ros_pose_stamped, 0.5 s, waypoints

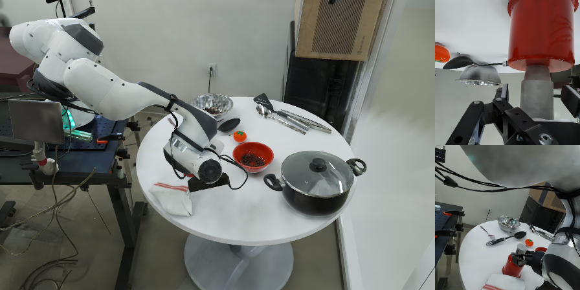R 485 -176 115, -19 85 -49, -97 -24 -5, 66. Camera 562 -1166 924, 1 79 -62, 100 -1 0
pose: {position: {x: 0.4851, y: -0.1756, z: 0.1146}, orientation: {x: -0.689, y: 0.521, z: 0.384, w: 0.327}}
gripper: {position: 0.0655}

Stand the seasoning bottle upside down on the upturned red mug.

pose: {position: {x: 0.4908, y: -0.2076, z: 0.1421}, orientation: {x: -0.689, y: 0.522, z: 0.386, w: 0.322}}
gripper: {position: 0.0650}
